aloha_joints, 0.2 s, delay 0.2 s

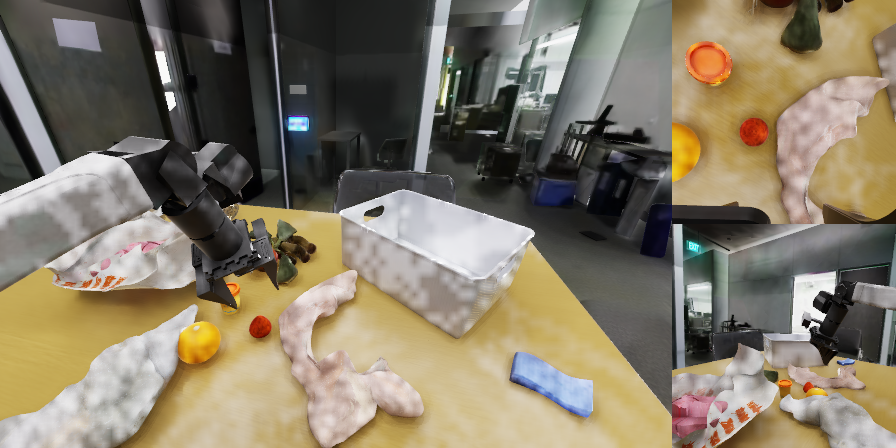R joints -6 105 118 -76 -1 -47, 395 -67 145, 45 -2 -89, 59 -75 31, 72. Camera 109 -324 454, 83 32 -45, 36 -93 0
[-0.100, 1.841, 2.061, -1.323, -0.026, -0.814, 0.97]

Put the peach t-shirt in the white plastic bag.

[-0.242, 1.989, 2.064, -1.357, 0.026, -1.033, 1.00]
